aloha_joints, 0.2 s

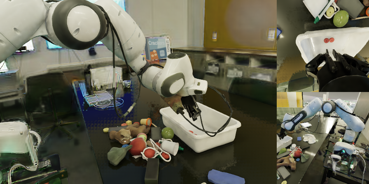R joints 12 56 3 -79 5 160 14, 802 211 138, 39 17 -90, 5 98 21, 25. Camera 268 -431 528, 36 89 -30, 92 -39 -7
[0.203, 0.981, 0.060, -1.382, 0.093, 2.797, 0.241, 0.28]

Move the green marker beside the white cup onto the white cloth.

[0.310, 0.778, -0.035, -1.645, 0.119, 2.765, 0.443, 0.27]
